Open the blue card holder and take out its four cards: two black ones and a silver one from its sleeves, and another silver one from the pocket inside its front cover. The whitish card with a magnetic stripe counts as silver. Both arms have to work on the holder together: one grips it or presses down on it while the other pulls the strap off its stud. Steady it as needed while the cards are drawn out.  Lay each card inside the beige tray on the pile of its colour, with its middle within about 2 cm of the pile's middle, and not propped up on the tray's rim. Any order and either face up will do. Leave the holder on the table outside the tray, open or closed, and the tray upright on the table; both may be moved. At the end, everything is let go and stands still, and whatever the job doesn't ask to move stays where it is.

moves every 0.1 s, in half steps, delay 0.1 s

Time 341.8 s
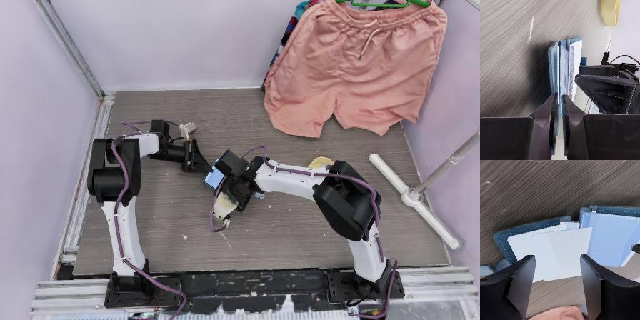C560 R493722352469593518417464543052 L475718366592539505540410484005

R500450490498494503500 L512502484494504498495
R499446492499496504500 L511502485494504498495
R496446492501496506500 L509502487
R495448494501496506500 L508502489
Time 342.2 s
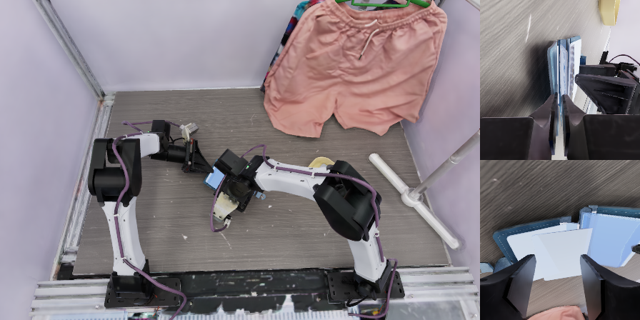C560 R494722351470594517417466544052 L475718365592539504540409485005

R495450494501496508500 L508502489
R495450494501496508500 L508502489
R495452494501496508500 L508502489
R495452494501496508500 L507502490
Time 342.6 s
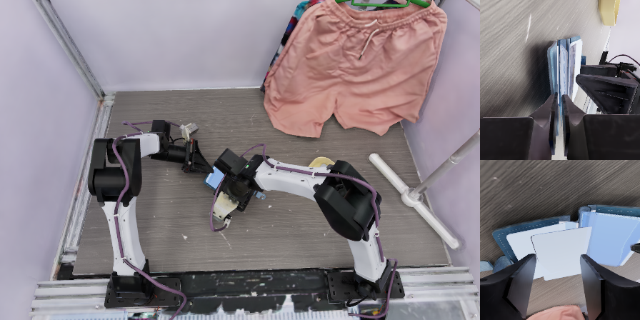C560 R494721351471594516417466544052 L475718365592540504540409485005

R494456495501496508500 L507502490
R494470495501496506500 L503502492
R506498492 L497504500
R526530485492500487500 L482504514507494498495
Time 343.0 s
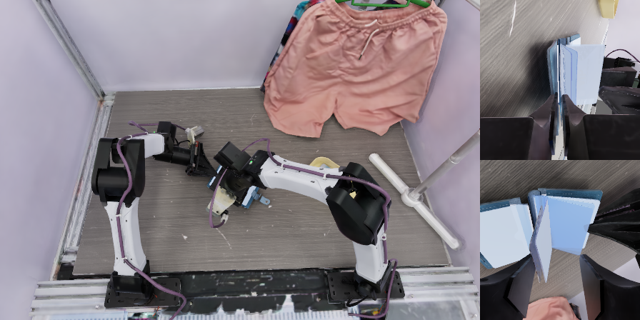C560 R489711353460590520420456540051 L479718361592540498539409488005

R533542482490502483500 L479502519508494499495
R533540482490502483500 L480502520508494499495
R530538482492502484500 L483502520509496502495
R525534486492502487500 L490502517509496502495
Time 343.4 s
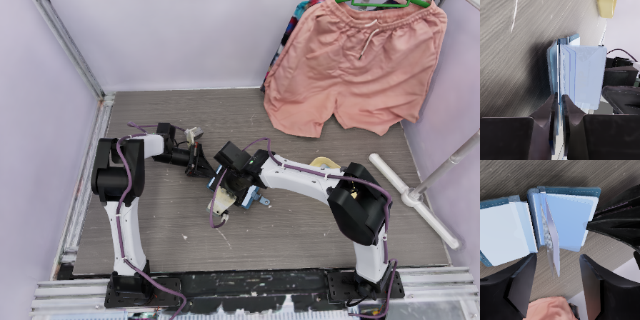C560 R490711352462590519419457540051 L478718361592538499538408490005

R518528493495502489500 L496500512509500502495
R510518500498502493500 L500500510509500502495
R505512504 L501500506
R502504504 L501500506
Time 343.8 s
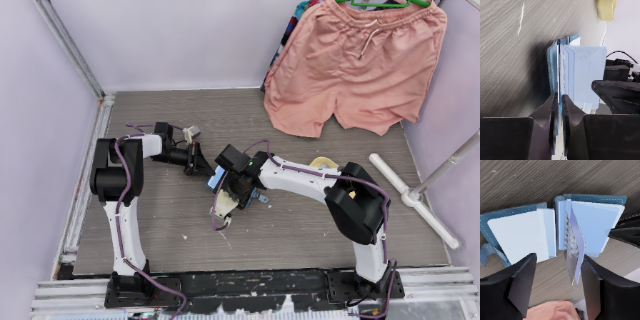C560 R492715350466593515417463541051 L477718362592538501538408488005

R499498504
R499496504
R498496503
R498496503
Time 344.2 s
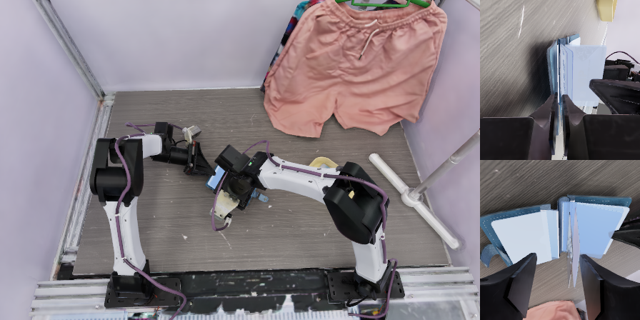C560 R493716350467593516416464541051 L477718363592538502538408487005

R498496503
R498496503
R498496503
R496496502
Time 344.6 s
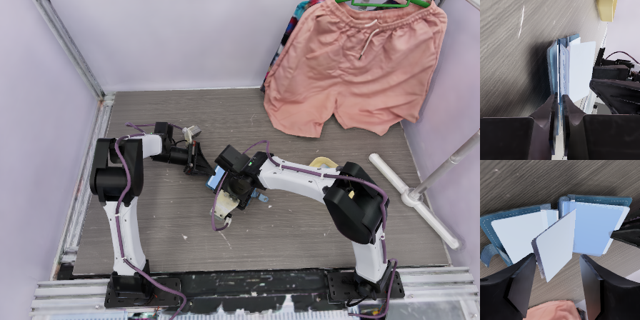C560 R493716350467593516416464541051 L477718363592538502538408487005

R496496502
R496496502
R492492504
R488488506
R483484510502500504500
R479480512
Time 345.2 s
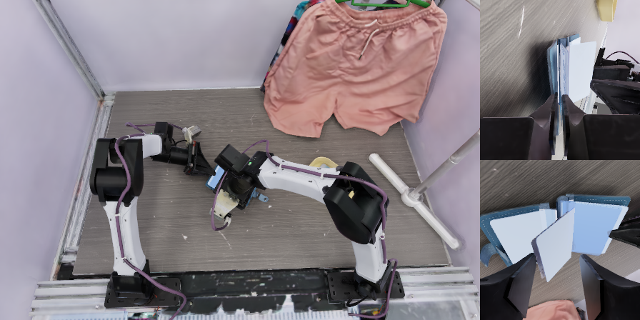C560 R492715351467593516417463541051 L477718363592538502538408487005

R473480513504500508500
R471480513505500511500
R465482514505500514500
R458482516507500518500
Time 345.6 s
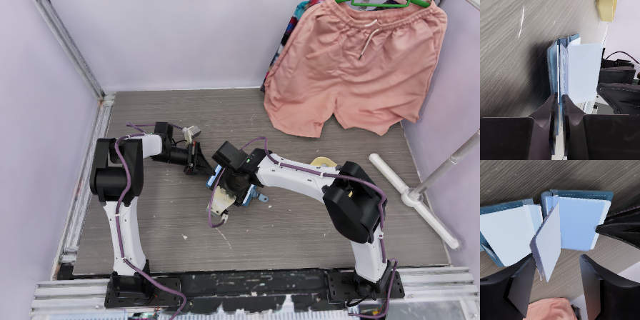C560 R490713353465592518418461541051 L477718363592538502538408487005

R461484516508500516500
R461488513507500518500
R461492513507500518500
R462496512505500516500
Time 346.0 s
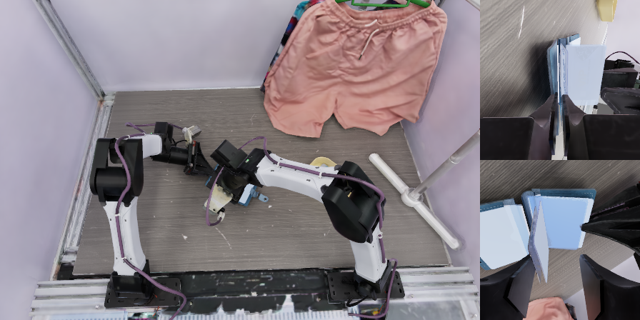C560 R486711355460589521420455539051 L477718363592538502538408487005

R470498508502500514500
R472500504502500514500
R472500504502500514500
R470504503502500514500
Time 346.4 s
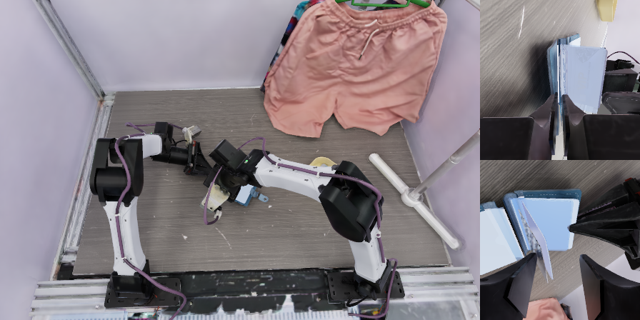C560 R483711357456587524422450538051 L477718363592538502538408487005

R472508502502500514500
R477512498499500512500
R482512494498500509500
R488510493497500508500
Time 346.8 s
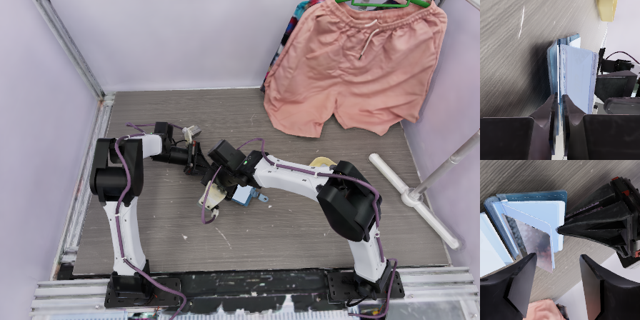C560 R481711358453584526424446536051 L477718363592538502538408487005

R490508490496498505500
R493510490495498504500
R493510490495498504500
R494510491
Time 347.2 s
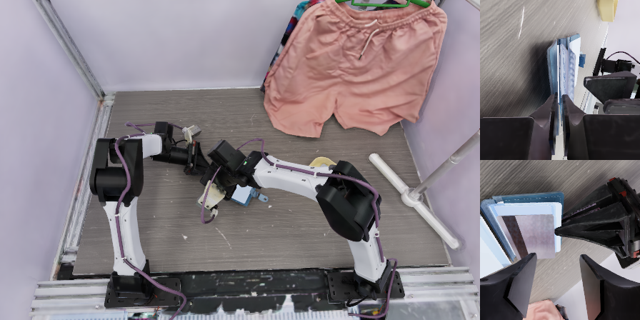C560 R480711359452583526425445536051 L477718363592538502538409486005

R496508492
R496504495
hold
hold
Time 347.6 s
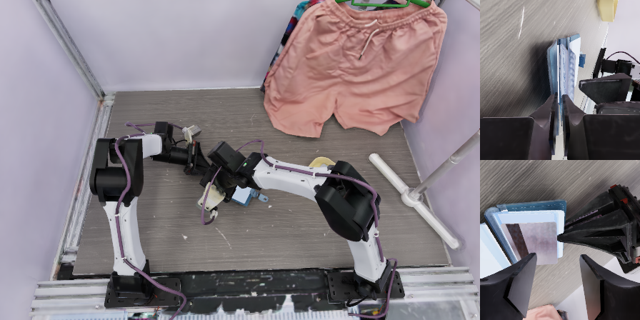C560 R479712357450583524425445537051 L477718363592538502538409486005

hold
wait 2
R518496499507500510508
R535492493512500521508
R538494493515500526506
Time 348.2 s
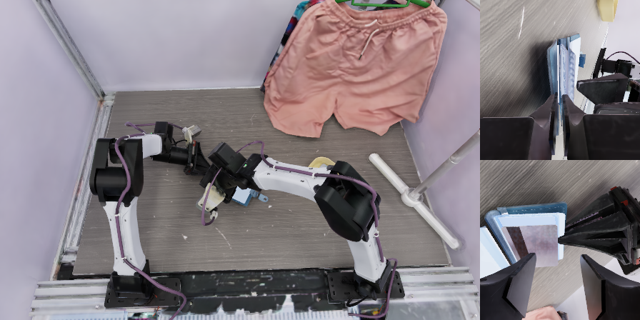C560 R481715356450583524425445537055 L477718363592538502538409486005

R517462507520500534500
R495448521523502539500
R492456521523502539500
R490464520519502531500
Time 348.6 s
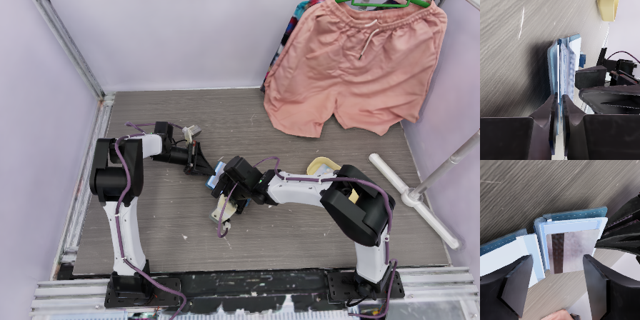C560 R486720352443578527430437535058 L477719363592539502538409485005

R490474520515502523500
R490484520510502517500
R494490518508502513500
R497496518506502509500
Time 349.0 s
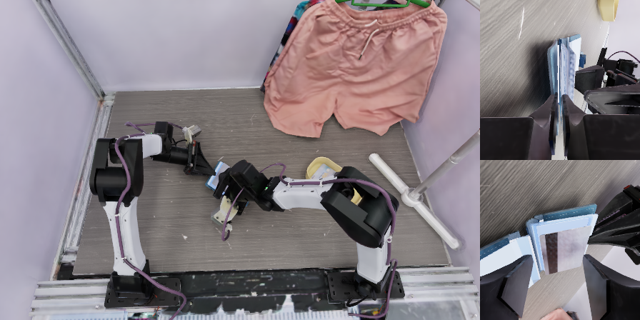C560 R485719353436570531437429531058 L477719363592539502538409485005

R497500518504502508500
R493498520504502505500
R490496520504502505500
R487498521
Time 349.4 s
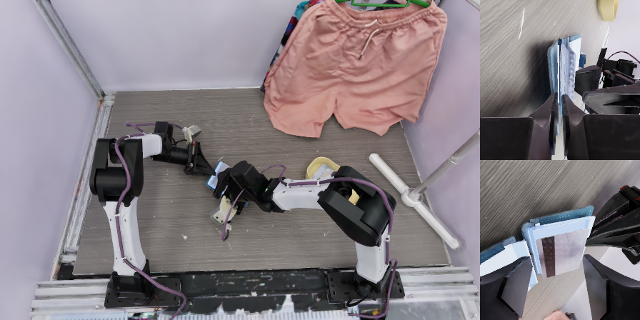C560 R484719353434568531438427529058 L477719363592539502539409486005

R490498520
R491496518
R497496515
R498496513
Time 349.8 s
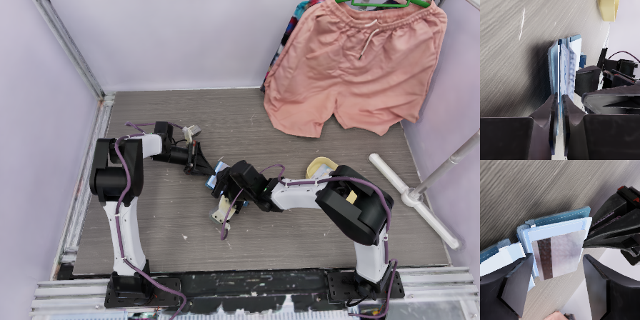C560 R483719354433567532439426529058 L477719363592539502539409485005

R497496515
R498496516
R498498513
R499498512
R499498512
R498498509 L501500496
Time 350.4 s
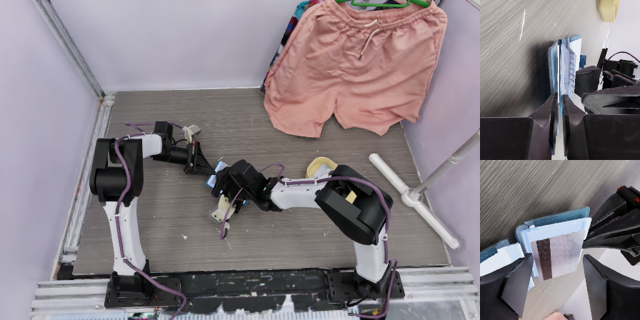C560 R483719355433567532439426529058 L477719363592539502539409485005

R498496509 L501500496
R498498509 L501500496
R498496509 L499500494
R498498509 L501500496
R500498507 L501500496
R500498507 L501500496
R500496507 L499500494
R500496507 L501500496
R500496507 L501500496
R501496508502502501488 L501500496
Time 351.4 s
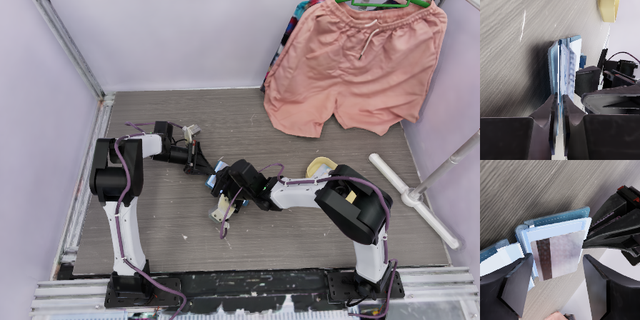C560 R483719355434568532439426529058 L477719363592539502539409485005

R501496508502502501488 L501500496
R500494510502502501491 L501500496
R498488513 L501500496
R499484512505500506500 L499500494
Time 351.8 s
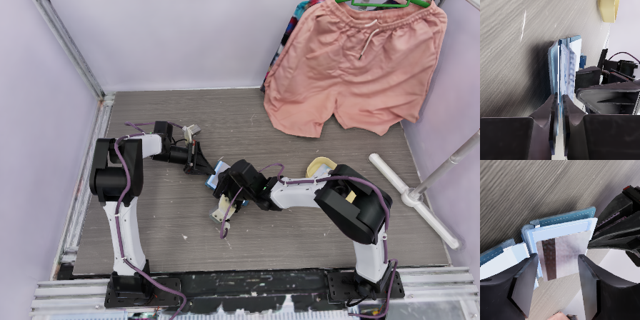C560 R483720355434569531438427531047 L477719363592539503539409485005

R502482511507500508500 L499500494
R505478511510502510500 L501500496
R505476511511502513500 L501500496
R510472507513502517494
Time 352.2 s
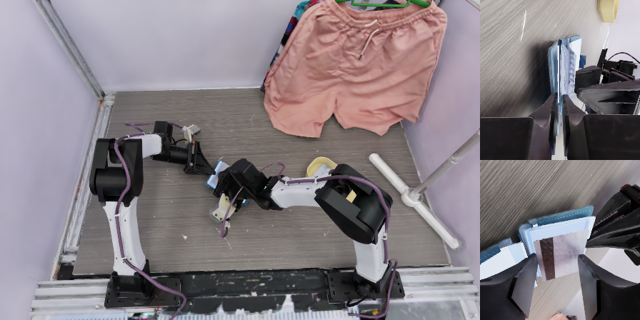C560 R483720356433567532440426530047 L477718363592539503539409486005

R510472500513500517494
R506472495511498515495
R502470494509498512500
R499470494507498508500
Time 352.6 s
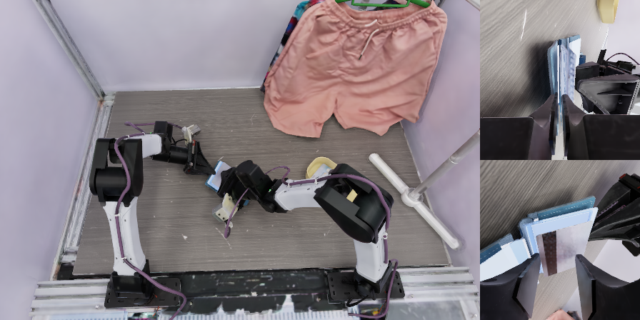C560 R485720357430562535444422529041 L477718363592539503539409487005

R499472494505498506500
R500472493505498506500
R500472493505498506500
R500472493504498505500
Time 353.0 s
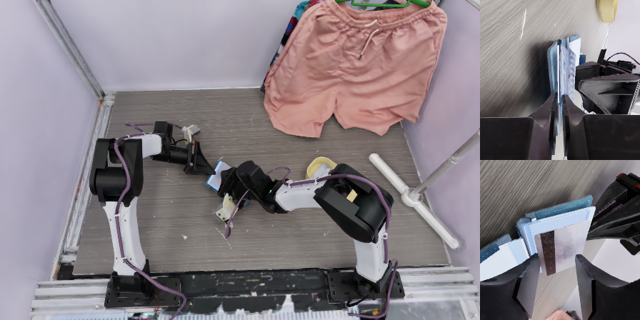C560 R485719357429561535445421528041 L477718363592539502539409486005

R498474496
R496478499
R496484502
R496486502
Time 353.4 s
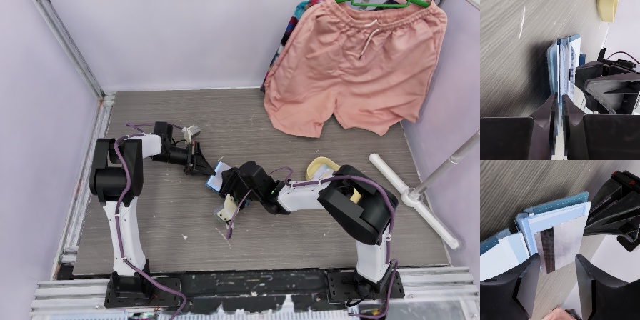C560 R485718356429561535446421527041 L477718363592538502538409486005

R496490502
R496490502
R495492504
R495492504
R495492504
R496492502
R495492504
R495492504
R496494502
R496492502
R496492502
R496492502
R496494502
R497490500506500509494
R502488501510500517494
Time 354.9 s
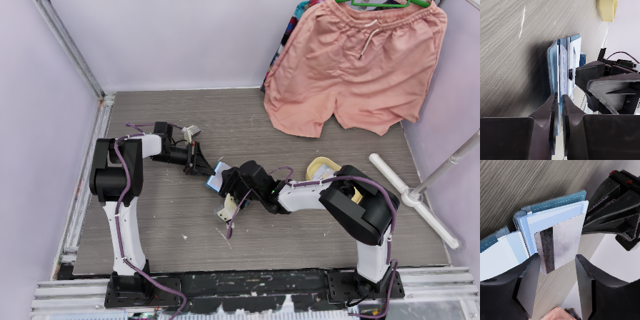C560 R485717356428561535446420527041 L477718363592538502538409486005

R503484500513500522494
R503482500514500525500
R502486497514500528489
R504488498513500529489
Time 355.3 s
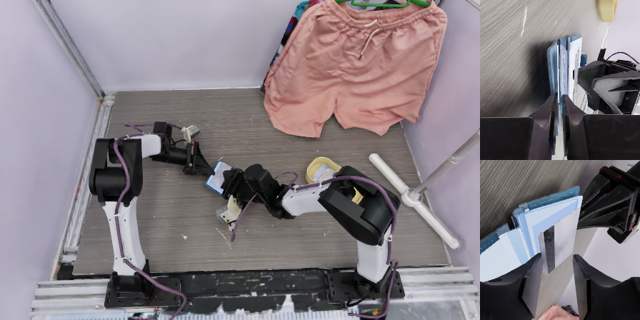C560 R486715356423552538453414522034 L476718363592538502538409487005

R504492498515500531492
R502496497514500532500
R503500500514502532491
R503500500515502533491 L500502503
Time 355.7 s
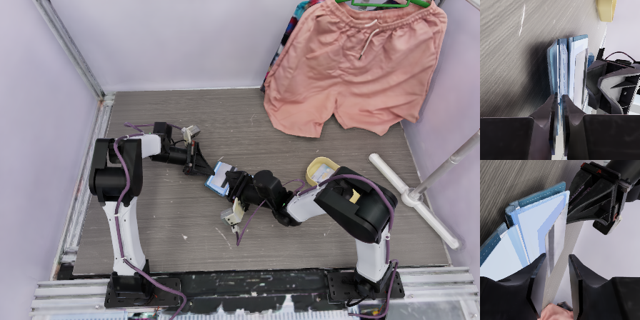C560 R487713355417538541465408516025 L477718363593538502538408487005

R504500498515502533493 L500502503
R504494498518502536500 L500502503
R503494500513502527500
R503492500509502519500
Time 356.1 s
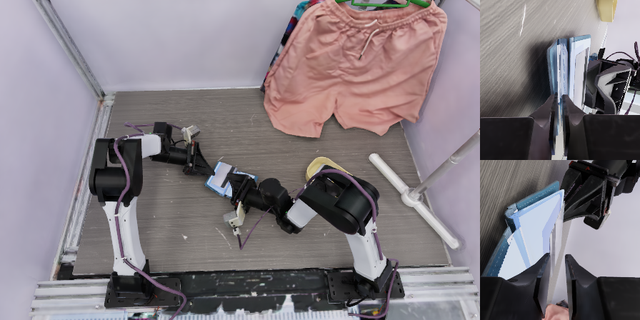C560 R487713355413524543478403510018 L476718363592538502538408487005

R503494500503502512500
R504496501503502510500
R504498501504502508500 L502504501
R504500501504500505500 L500506500
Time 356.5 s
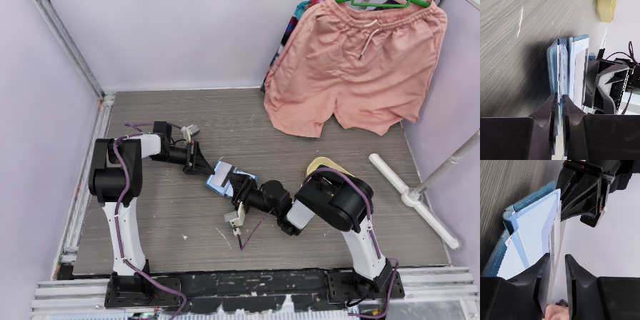C560 R487712355412520544482402509018 L477718363592538502538409487005

L500506500
L500506500
L498506499
L498506499
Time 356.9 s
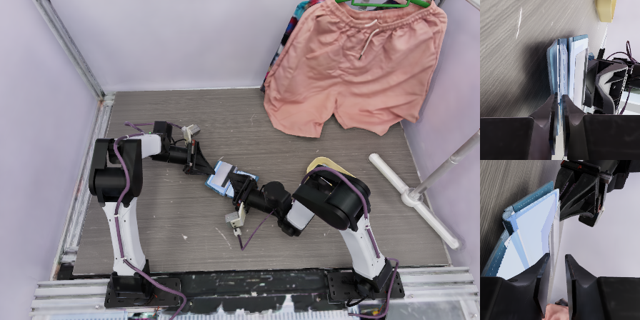C560 R488712355412517544484402508018 L477718363592538502538409486005

L498506499
L497506500
L497506500
R500498500500500500483 L498506499
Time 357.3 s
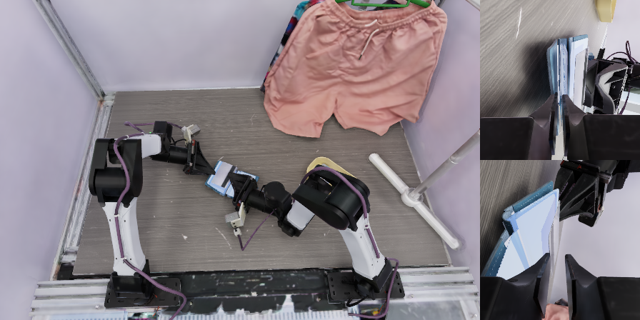C560 R488712355412517544485401507018 L477718363592538502538409486005

R500496500500500500483 L497506500
R497494500502500501489 L497506500
R495488504 L497508500
R496488505 L497508500
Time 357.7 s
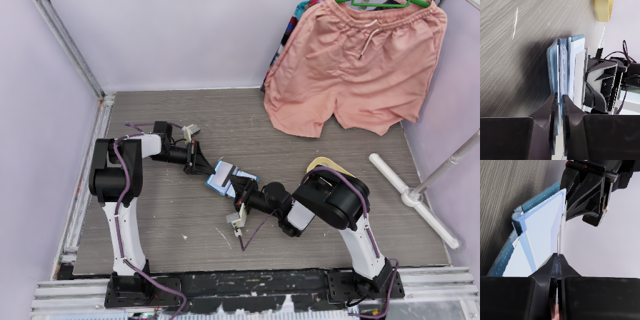C560 R488714355412518544484402509001 L477717363593537502537408486005

R496486505 L497508500
R496488505 L497508500
R495488504 L497508500
R495488504 L497508500
R496488505 L497508500
R496488505 L497508500
R496488505 L497508500
R496488505 L497508500
R496488505 L497508500
R498488503 L498508499
R498488503 L500506500
R496488505 L500506500
R498488503 L499506502
R498488503 L497506500
R498488503 L497504500
R498488503
R498488503
R498488503
R498488503
R498488503
R498488503
R498488503
R499488502
R499488502
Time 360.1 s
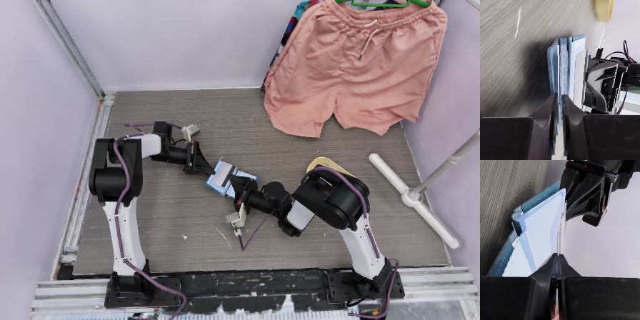C560 R488714355412519543484402509001 L477717363593537502537408487005

R507490498
R515490493
R523490489
R531490485
R543486475501500498500
R557480470498500496500
R565476466496500492500 L498502503
R566476467495502489500 L492502507
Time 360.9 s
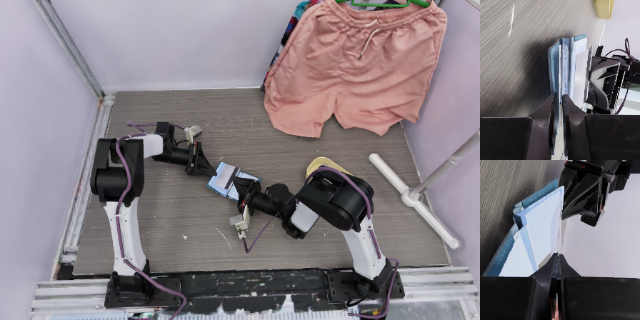C560 R492712352412519543483402509000 L478718362593537500537408486006

R564474467490502480500 L494502508
R558468468486500472500 L495500506
R555460469483500465500 L498500506
R556470467480498460500 L499498504
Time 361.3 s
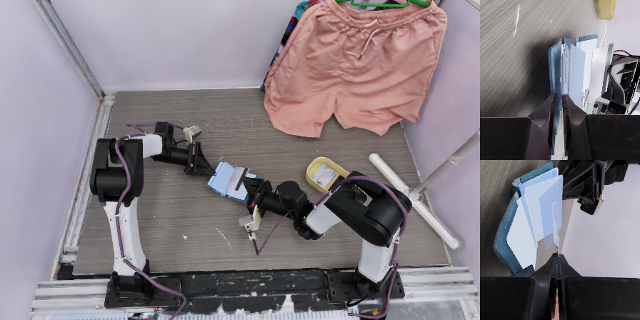C560 R499702350413523544478403509001 L477719362592539501539409486006

R565540456460500443500 L503490502
R564666453436502426500 L504490501
R556740454422502420500 L504490501
R551744453424502427500 L504490501
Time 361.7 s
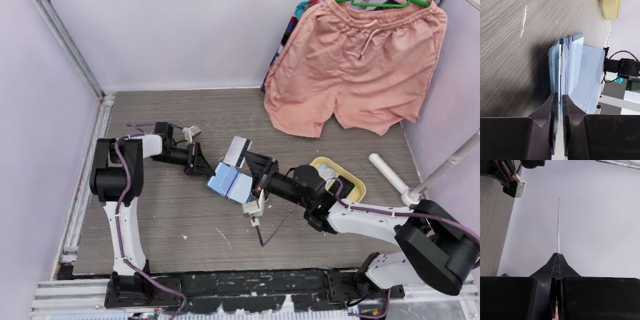C560 R500671351412507547487401491000 L477719362592540502539409485006

R549714457434504442500 L504490501
R547690460442504450500 L504490501
R546676461444504454500 L504490501
R544672463446504455500 L503490502
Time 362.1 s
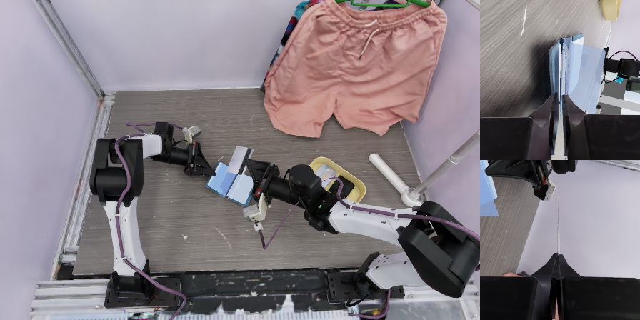C560 R501680350414523545474403500000 L477719362592540502539409485006

R543666462449504458500 L504490501
R542654464452504460500 L504490501
R536636467457502464500 L502490501
R542588466462502460500 L502492501
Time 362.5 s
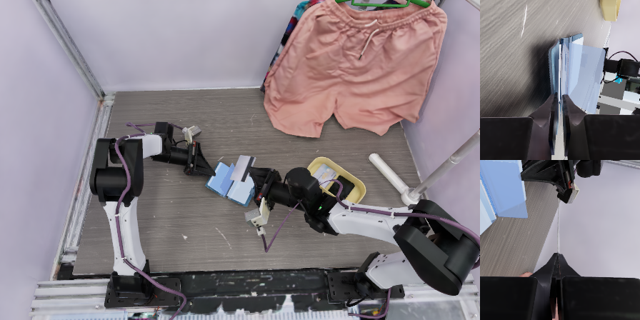C560 R504691348417535543466406510000 L477719362592540502540409486006

R535556473469502468500 L502492501
R528534478477502473500 L503492500
R517512487487500483500 L502492501
R510508493491500488500 L502492501
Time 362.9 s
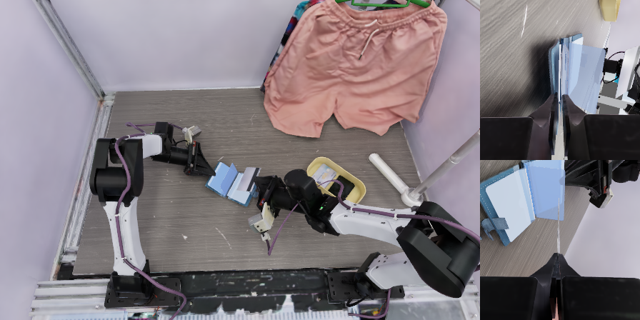C560 R508699345422548539456412520000 L477719362592540502539409487006

R509506492493500490500 L502494501
R508502493494500491500 L502494501
R506502495496500492500 L502494501
R506506495495500494500 L501494498
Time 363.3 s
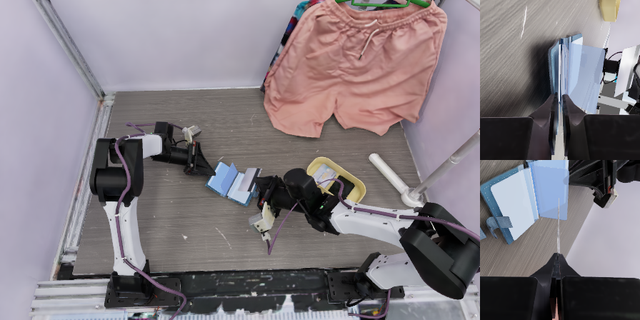C560 R508699345423550539455414522000 L477719363592539502539409486006

R506514492495498494500 L501494498
R506516492495498494500 L501496498
R504510495 L501496498
R500504497 L501496498
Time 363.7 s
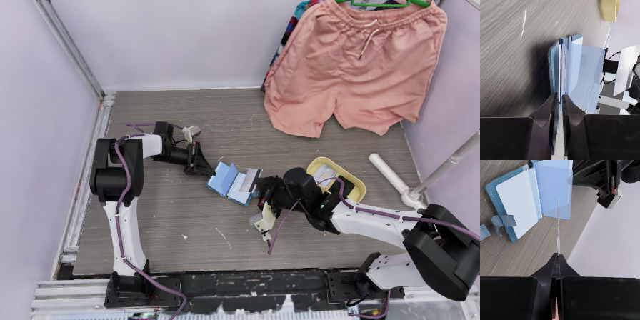C560 R509700344424553538453415524000 L477719363592539502539409486006

L501496498
R497496500 L501496498
R497496500 L501496498
R497496500 L501496498
R497498500 L501496498
R497496500 L501496498
L501496498
L501496498
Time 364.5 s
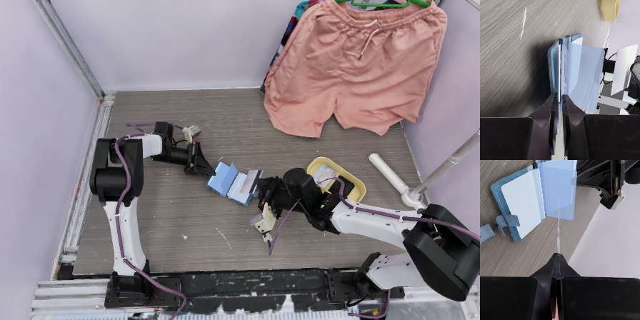C560 R509701344425554537452416524000 L477719363592539502539409486006

L501496498
R517496490496500492500 L505488496505500514495
R537494480492500484500 L509480494513500527495
R557492470486500475500 L513474492519500541495
R569500464484500468500 L512470494525500553495
R570522459479498465500 L515470493526500556495
